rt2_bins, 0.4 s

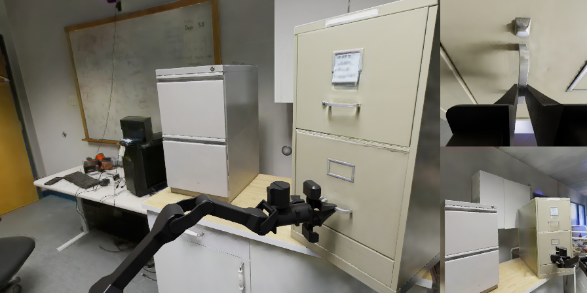R 542 -444 219, 69 -72 0, 0 0 100, 7. Camera -244 -559 626, 81 53 -25, 54 -84 -5

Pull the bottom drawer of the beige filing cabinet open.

0 113 135 127 127 128 128 255
